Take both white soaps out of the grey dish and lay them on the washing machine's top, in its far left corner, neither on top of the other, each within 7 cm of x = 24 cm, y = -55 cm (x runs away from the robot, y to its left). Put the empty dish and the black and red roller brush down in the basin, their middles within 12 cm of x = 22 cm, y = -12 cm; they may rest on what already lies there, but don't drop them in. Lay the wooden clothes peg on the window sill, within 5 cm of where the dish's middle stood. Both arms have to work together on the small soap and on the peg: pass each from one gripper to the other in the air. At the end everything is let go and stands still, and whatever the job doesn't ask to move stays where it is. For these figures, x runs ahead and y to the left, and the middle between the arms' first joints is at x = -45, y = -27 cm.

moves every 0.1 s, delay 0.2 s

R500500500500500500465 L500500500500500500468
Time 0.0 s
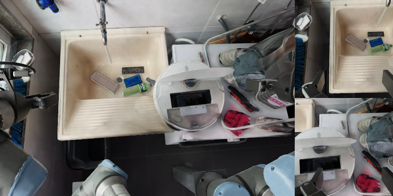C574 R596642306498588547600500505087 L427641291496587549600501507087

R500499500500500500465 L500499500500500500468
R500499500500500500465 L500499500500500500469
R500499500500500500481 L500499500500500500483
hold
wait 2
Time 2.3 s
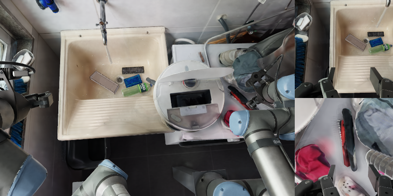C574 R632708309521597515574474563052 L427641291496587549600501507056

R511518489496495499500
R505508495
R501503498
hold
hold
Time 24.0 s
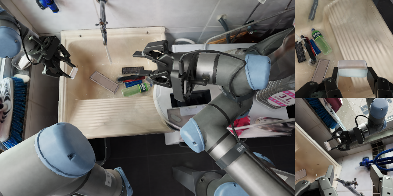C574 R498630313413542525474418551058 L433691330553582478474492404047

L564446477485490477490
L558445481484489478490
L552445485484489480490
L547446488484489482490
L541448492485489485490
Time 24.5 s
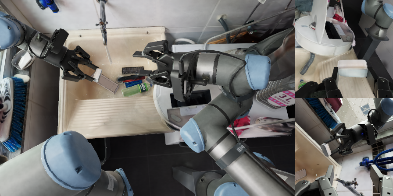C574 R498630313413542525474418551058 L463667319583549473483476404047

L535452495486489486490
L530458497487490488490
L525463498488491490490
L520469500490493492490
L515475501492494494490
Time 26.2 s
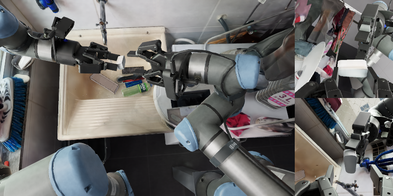C574 R491633314413542525474418551058 L486636316598512486494449414047

hold
hold
hold
R499501500500500500460
R499500500500500500460
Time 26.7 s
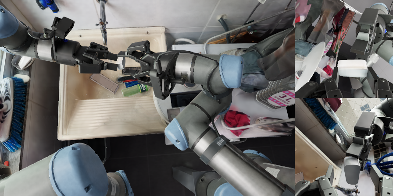C574 R487635315413542525474418551058 L486636316598512486494449414047

R500500500500500500460
R500499499500500500460
R500499499500500500475
R500498500500500501481
R500498500500500501481
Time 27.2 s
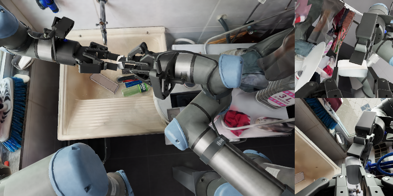C574 R487635315413543525474418551019 L486636316598512486494449414047

R500498500500500501481
hold
hold
hold
L500500500500500500517
L500500500500500500517
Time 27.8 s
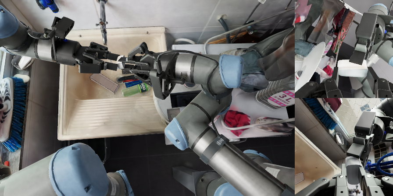C574 R487635315413542525475418551019 L486636316598512486494449414047

L500500500500500500517
R500500500500500500483 L500500500501500501514
R500501500500500499483
R500501500500500499483
hold
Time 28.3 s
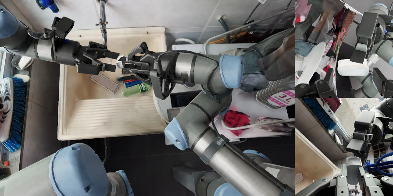C574 R486635315413542525475418551018 L486636316598512486494449414063

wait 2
L499502500501501500500
L496506500505503501500
L491512500510505502500
L486519500517507503500
L481526501522509504500
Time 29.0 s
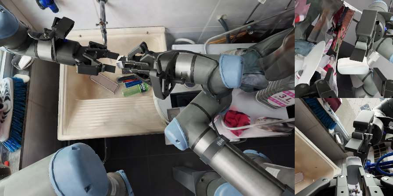C574 R486635315413542525475418551018 L486637315598514484493452413063

L476533502527512505500
L471539503530515507500
L465544505533517507500
L459548508535520508500
L453552511536522509500
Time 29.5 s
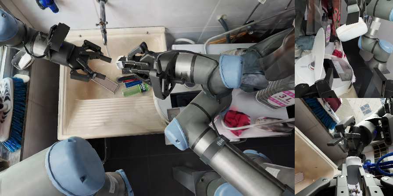C574 R486635315413542525474418551018 L476651316592530475478488403063

L447554514537525511500
L440555518537527512500
L435555521536530512500
L430552525534531513500
L426549528532532515500
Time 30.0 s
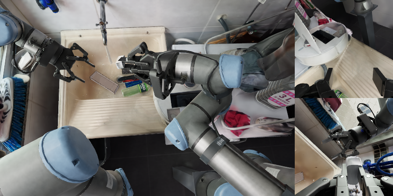C574 R486635315413542525474418551018 L452675321573561469441533426063

L422544530529532516500
L420539531526533517500
L420533531522533518500
L421526531520532519500
L423519529516529519500
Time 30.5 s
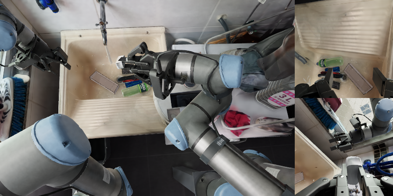C574 R486635315413542525474418551018 L418696334539589475408536486063

L427513526513527519500
L432509524509525518500
L438504521507522517500
L445502518505519515500
L454499514504515514500
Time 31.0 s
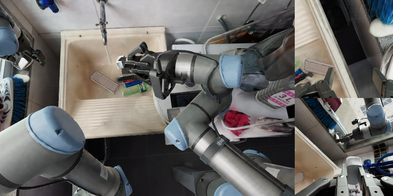C574 R486635315413542525474418551018 L384703347501599487406506534063

L464499510502512511500
L473498507501508508500
L483499504500505505500
L492499503500502502500
L498501501
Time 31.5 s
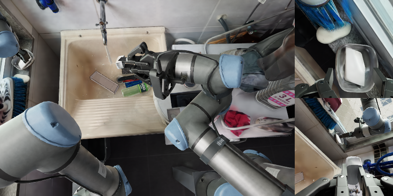C574 R486635315413542525474418551018 L367702352481598494416487553063

hold
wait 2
R500503504499501499490
R500514517495505497490
R502529536489511493490
R506547556483517488490
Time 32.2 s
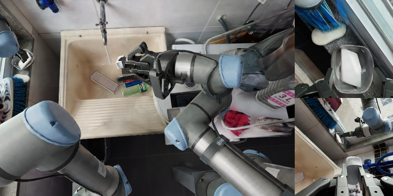C574 R486636316413543525474419552018 L365702352480598494417486554063

R513561569478521484490
R522576577475525481490
R534587579474529479490
R546596577473532476490
R559600571473533474490
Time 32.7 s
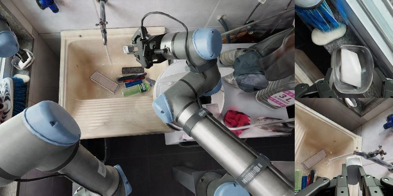C574 R492661343435570531479445581018 L365702352480598494417487554063

R570600562474533473490
R578597551476532473490
R582590539478531472490
R583581529480528473490
R579570519483524475490
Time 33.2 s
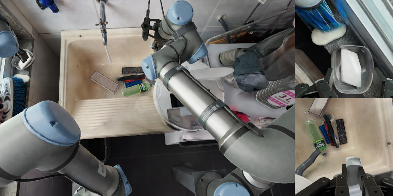C574 R521706372486598517512485598017 L365702352480598494417487554063

R572559512486520478490
R560546506488516481490
R546533504491511485490
R528520502495507491490
R513509501498503496490
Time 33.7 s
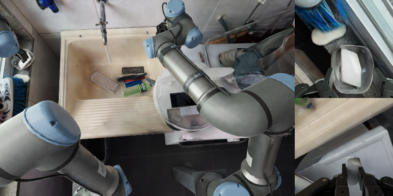C574 R553734380524597491542498591017 L365702352480598494417487554063

R504503500
hold
hold
hold
hold
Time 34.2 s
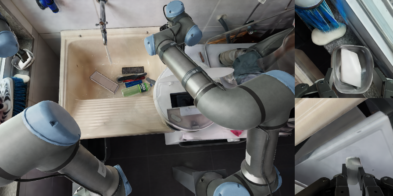C574 R558737380529595487546498589017 L365702352480598494417487554063

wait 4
R503505500499502499490
R509515501496505496490
R512519501495506495490
R508513501497504496490
R503504500
hold
hold
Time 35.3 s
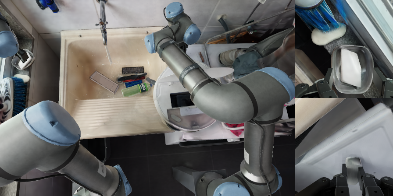C574 R562743380532593481551500586017 L365702352480598494417487554063

hold
R499499500500499500514 L500499500500500500483
R499499500500499500513 L500499500500500500483
R499499500500500500513 L500499500500500500484
R500499500500500500506
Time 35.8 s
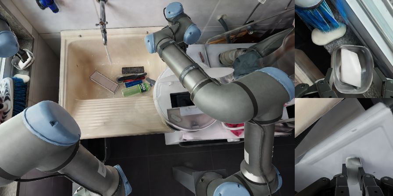C574 R562743380533593481550500586021 L365702352480598494417487554056

hold
hold
R503495499500503500500
R507486496500509500500
R510482495500512500500
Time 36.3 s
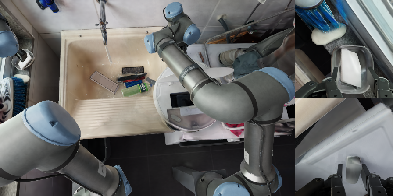C574 R561743380533593481550500586030 L365702352480598494417487554047

R507487498500508500500
R503495500
hold
hold
hold
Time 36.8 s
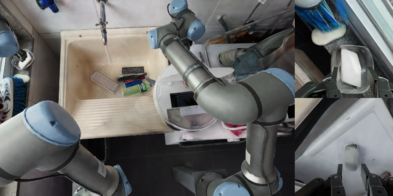C574 R564738379531592478559500581030 L365702352480598494417487554047

R507499502500505501500
R523495506500519504500
R543490512501535507500
R556487514500545509500
R555486513500544509500
R540489509499532507500
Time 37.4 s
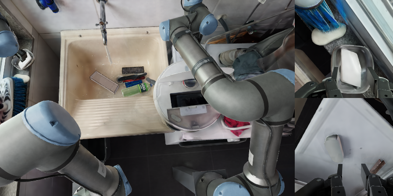C574 R574735382518594471579504561030 L365702352480598494417487554047

R520495504499515503500
R505500501499504501500
hold
hold
hold
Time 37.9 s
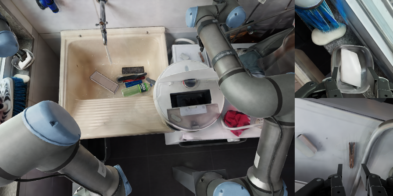C574 R587732385499594467595511529030 L365702352480598494417487554047

hold
hold
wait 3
R499512502500499500500
R498536504
R497546504500498500500
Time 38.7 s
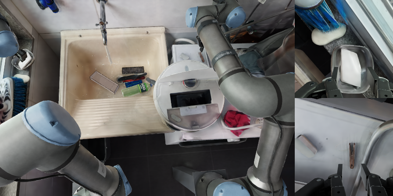C574 R587732385499594467595511529030 L365702352480598494417487554047

R498530501
R498509499
hold
hold
hold
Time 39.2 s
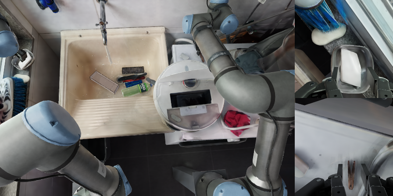C574 R586744386500594467595511531030 L365702352480598494417487554047

hold
R500499500500499500470
R500498500500500500470
R500498500500500500471
R499498501501500500487
R500498501501500500490
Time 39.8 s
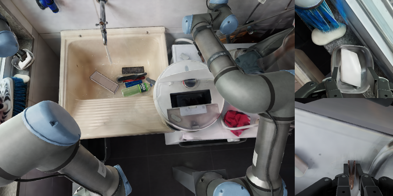C574 R586744385500594467594511531012 L365702352480598494417487554047

R500499500500500500490
R499500500500500500490
hold
hold
hold
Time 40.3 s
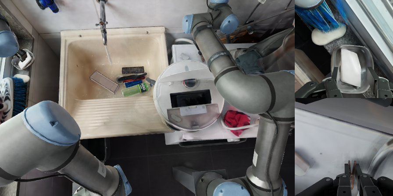C574 R586744386500595468594511531010 L365702352480598494417487554047

hold
R495491498500500501490
R480467494501501504490
R459430487503503509490
R439395476505504514490
R427370461505505518490
R451411470503503512490
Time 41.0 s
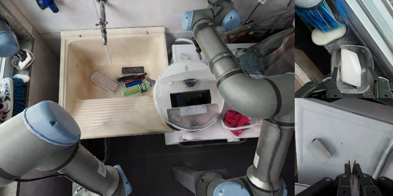C574 R577728383493595470594517529010 L365702352480598494417487554047

R450403459503503514490
R444387441503502517490
R451400447503502515490
R458404440502501515490
R459400427501501517490
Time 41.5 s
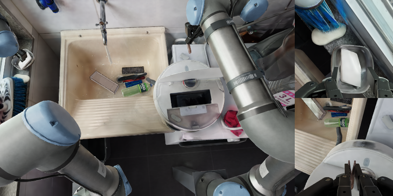C574 R549677362467591476588539526010 L365702352480598494417487554047

R465411435501501515490
R474425438500500513490
R479432437500500512490
R478421424500499514490
R488452451500500509490
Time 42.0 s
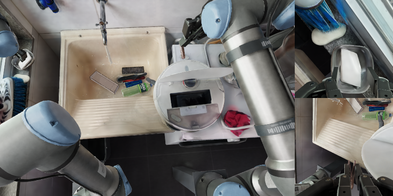C574 R534639334448582477578557526010 L365702352480598494417487554047

R495479479499499504490
R499495495
hold
hold
hold
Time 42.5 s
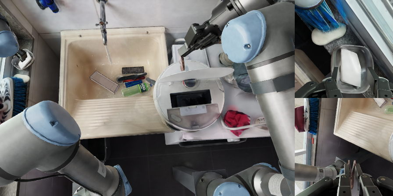C574 R530622318440576476571565527010 L365702352480598494417487554047

L496513500500501500500
L491537499500502500500
L489548497500503500500
L494533497
L498511499
L500502500
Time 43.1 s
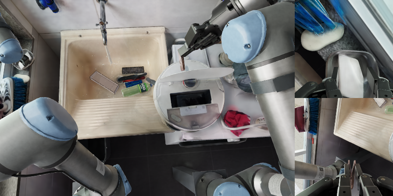C574 R530623318440576476571565526010 L362712352480598495418486556047

L500502500
L501503500
L501503500
hold
hold
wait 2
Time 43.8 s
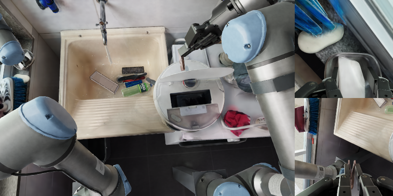C574 R530623318440576476571565526010 L362714352480598495418486556047

L501500500500500500493
L501500499500500500493
L502500499500500500486
L502500499500500500493
L502498499500500500460
L502498499501500500466
L501497499501500500467
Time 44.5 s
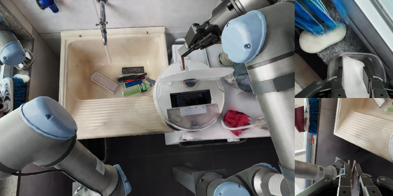C574 R530623318440576476571565526010 L363715351480598494418487556033

L500497500501500500469
L499497500500500500469
L499497500500500501469
L499498500
hold
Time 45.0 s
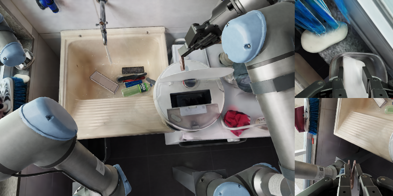C574 R530623318440576476571565526010 L364715351480598495418487556031

hold
hold
L506485503501500500490
L517458507504500501490
L522446509505500501490
L515465505503500501490
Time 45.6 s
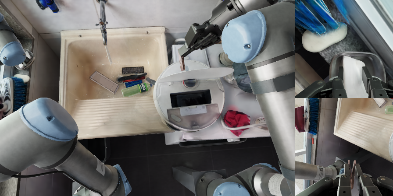C574 R530623318440576476571565526010 L365711352480598496419486556031

L504490502
hold
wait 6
L515492508502502499490
L556470529505507495490
L616438552509513489490
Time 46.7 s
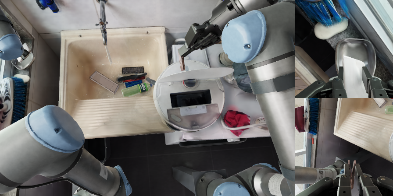C574 R530623318440576476571565526010 L369700354479598499419483556031

L594448540507510491490
L625433535507512489490
L663414523507516485490
L645423519507515487490
L643423495505514486490
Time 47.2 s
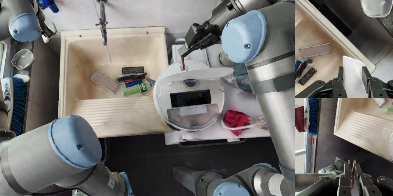C574 R530623318440576476571565526010 L414677370494599511427488567031

L648420475504515485490
L629429477504513487490
L593447471502510490490
L561465477500506493490
L551470480501505494490
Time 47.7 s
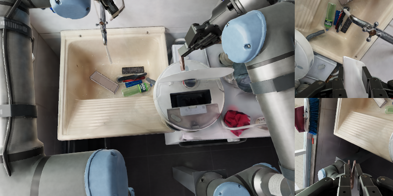C574 R530623318440576476571565526010 L479643367519597517442497582030

L511491494
hold
hold
hold
hold
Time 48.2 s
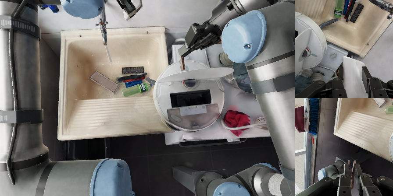C574 R530623318440576476571565526010 L493635362525595517446500584030

L504504505500502501490
L515521518501508504490
L532546537502517508490
L551572552503524512490
L569595560504530514490
L586615558504535516490
L559579535502524510490
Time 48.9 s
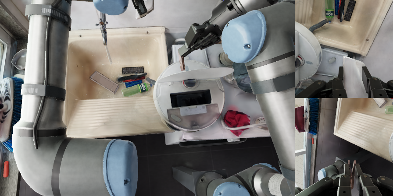C574 R530623318440576476571565526010 L506652376519597515466492594030

L566586527503524511490
L579603522504528513490
L571591517503524511490
L567589507502523510490
L569594499503524511490
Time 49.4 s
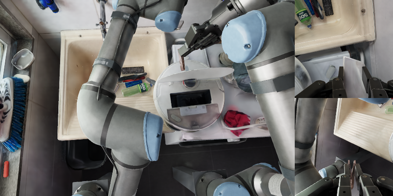C574 R530623318440576476571565526010 L541698392505599515514485598030

L561582497503521510490
L548570492502517508490
L541560491502514506490
L542560489501515506490
L518527494501506503490
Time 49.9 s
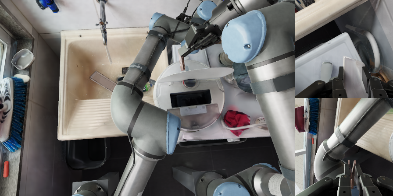C574 R530623318440576476571565526010 L566732392496598519544485588030

L504508499
L500503499
hold
hold
hold
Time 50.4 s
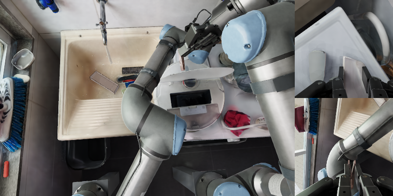C574 R530623318440576476571565526010 L573743390494598520553486584030

hold
L500499500500500500514
L500499500500500500513
L500499500500500500513
L500499500500500500510
